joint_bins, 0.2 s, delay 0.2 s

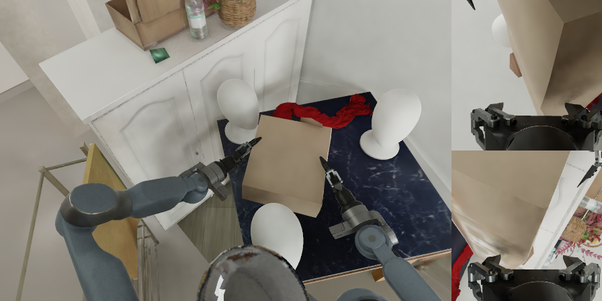R joints -98 42 46 122 -66 -7 1, 487 -353 234, 99 11 -6, 1 39 92, 100. L joints 141 69 -76 -87 4 11 -31, 619 -148 237, 53 -84 -13, 22 28 -93, 99. Camera -8 8 1117, 58 -4 -82, -17 -98 -8

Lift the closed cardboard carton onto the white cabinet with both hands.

143 119 127 138 137 127 110 236 112 112 129 115 125 124 136 236
